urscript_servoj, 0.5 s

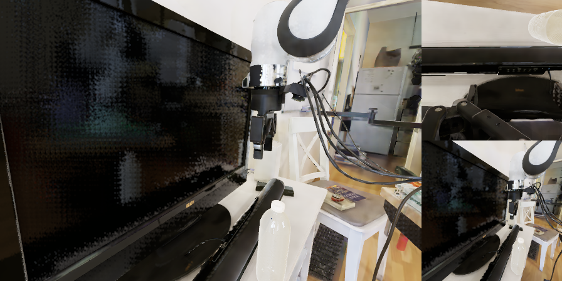R joints 16 11 -26 -137 8 146 2, 81 485 260, -1 -4 -100, -96 28 0, 88. Camera -453 505 410, 95 22 -22, 23 -97 4
servoj([0.2871, 0.2001, -0.4456, -2.3929, 0.1369, 2.5457, 0.0360])
rq_move(1)

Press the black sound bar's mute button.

servoj([0.3168, 0.1521, -0.4749, -2.4183, 0.0997, 2.5181, 0.0803])
